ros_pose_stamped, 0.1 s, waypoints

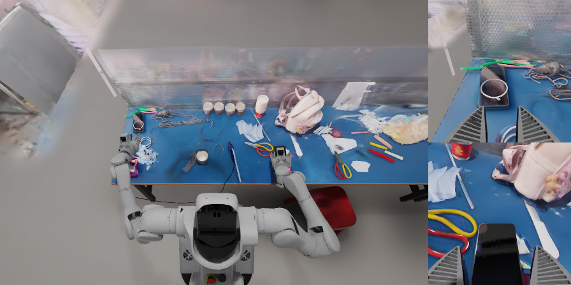R 465 -397 80, 68 -24 -69, -5 -96 28, 95. L 590 521 105, 83 8 -54, 10 -100 -1, 42. Camera -125 -2 1328, 48 1 -88, 0 -100 -1
right_pose: {position: {x: 0.4647, y: -0.3971, z: 0.0802}, orientation: {x: 0.920, y: 0.026, z: 0.365, w: 0.139}}
right_gripper: {position: 0.0949}
left_pose: {position: {x: 0.5904, y: 0.5213, z: 0.1053}, orientation: {x: -0.878, y: -0.041, z: -0.476, w: 0.026}}
left_gripper: {position: 0.0417}

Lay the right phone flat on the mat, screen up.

right_pose: {position: {x: 0.4706, y: -0.3989, z: 0.0729}, orientation: {x: 0.924, y: 0.026, z: 0.357, w: 0.135}}
right_gripper: {position: 0.0959}
left_pose: {position: {x: 0.5903, y: 0.5222, z: 0.1052}, orientation: {x: -0.878, y: -0.044, z: -0.476, w: 0.026}}
left_gripper: {position: 0.0428}
